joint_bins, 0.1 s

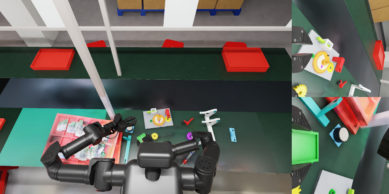R joints -55 -32 109 -123 -75 3 -67, 319 79 41, 63 43 -64, 56 -83 0, 70. L joints -14 84 -35 -132 67 17 -3, 421 137 174, 55 -65 -53, -77 -64 0, 19. Camera -89 12 1319, 53 3 -85, 3 -100 -2

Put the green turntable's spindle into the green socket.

127 128 127 126 127 129 127 71 128 128 128 128 128 128 128 46
